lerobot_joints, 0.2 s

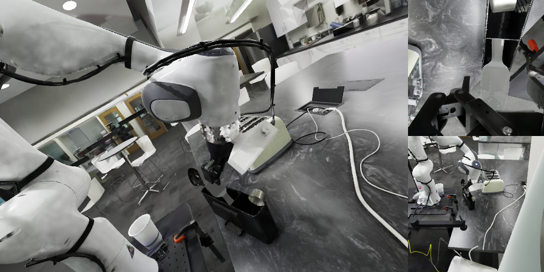R joints -1 -4 -12 -145 28 121 -145, 384 3 202, -16 46 -87, -93 -38 -3, 73. Camera 326 -429 473, 13 94 -30, 84 -27 -48
{"j1.pos": -1.4, "j2.pos": -4.1, "j3.pos": -11.7, "j4.pos": -144.9, "j5.pos": 27.8, "j6.pos": 121.1, "j7.pos": -145.4, "grip.pos": 84}

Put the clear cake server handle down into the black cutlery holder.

{"j1.pos": -2.5, "j2.pos": -9.0, "j3.pos": -11.9, "j4.pos": -143.9, "j5.pos": 23.6, "j6.pos": 115.4, "j7.pos": -140.7, "grip.pos": 100}
